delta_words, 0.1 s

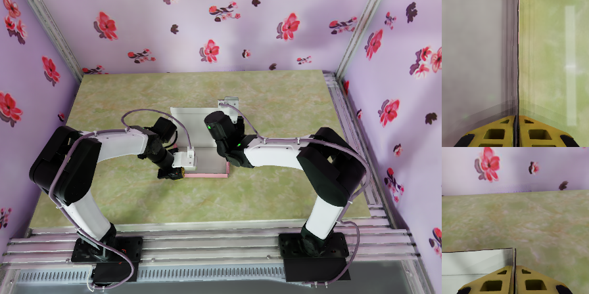R 20 678 571, 4 32 95, 100 -2 -4, 0. L -141 828 423, 41 91 -3, -1 -3 -100, 2. Camera 848, -1 84 54, 100 1 0

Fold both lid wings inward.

R right 2 up 2 near 1 tipaway 0 open 1 L right 0 tipaway 0
